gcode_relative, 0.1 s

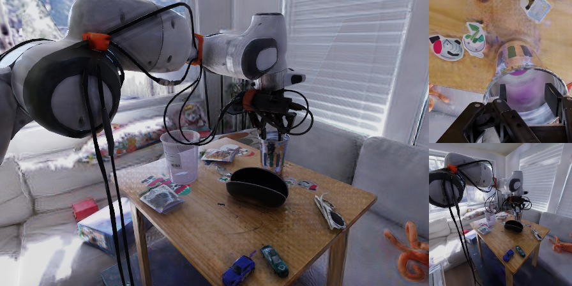R 770 -48 117, 22 4 -97, -19 98 0, 50. Camera 125 -460 415, 64 66 -38, 71 -70 -2

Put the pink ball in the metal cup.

G91 G1 X-0.1 Y-0.2 Z0.3 A0.0 B0.0 C0.0 S57.0
